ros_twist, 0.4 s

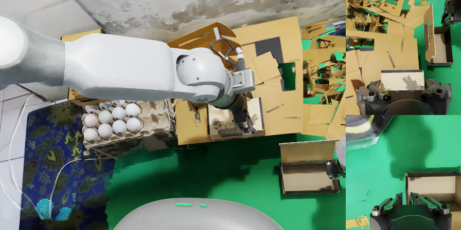R 308 -361 80, 0 0 -100, -10 100 0, 17. L 439 -143 221, 7 -27 -96, -99 -12 -4, 96. Camera 161 -203 1006, 32 33 -89, 10 -94 -32

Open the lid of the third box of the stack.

right_twist: {linear: {x: -0.031, y: 0.035, z: 0.103}, angular: {x: 0.33, y: 0.06, z: -0.40}}
right_gripper: {position: 0.088}
left_twist: {linear: {x: -0.006, y: 0.072, z: 0.050}, angular: {x: 0.05, y: 0.02, z: 0.41}}
left_gripper: {position: 0.097}
